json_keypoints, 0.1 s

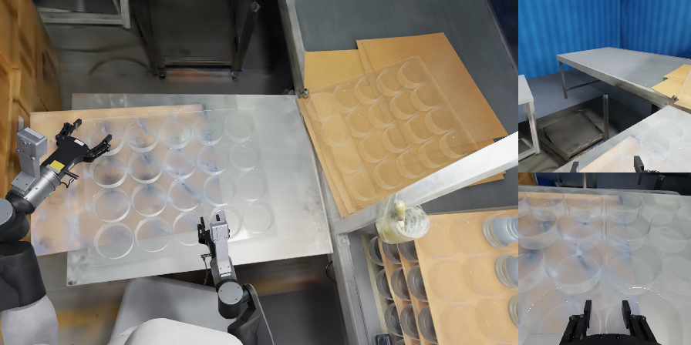R 374 -2 72, 80 33 -51, 38 -92 0, 38. L 467 324 287, 93 -26 -25, -27 -96 -1, 70. Camera 148 48 1087, 37 -15 -92, 18 -96 23
{"right": {"points": [278.9, -41.6, 133.1, 363.4, 24.8, 72.4, 385.4, -28.4, 72.2]}, "left": {"points": [355.2, 354.6, 316.3, 455.3, 280.3, 286.2, 479.3, 367.5, 287.0]}}

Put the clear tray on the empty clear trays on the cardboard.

{"right": {"points": [279.2, -41.1, 131.0, 363.7, 25.0, 70.2, 385.4, -27.1, 69.9]}}
